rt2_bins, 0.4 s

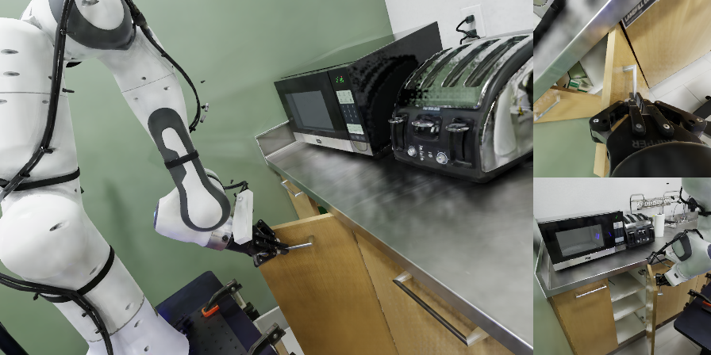R 377 114 -89, 66 -12 -74, -61 -66 -44, 10. Camera 129 -579 384, 36 87 -34, 79 -48 -39

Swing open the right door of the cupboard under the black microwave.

0 128 128 128 128 128 129 255
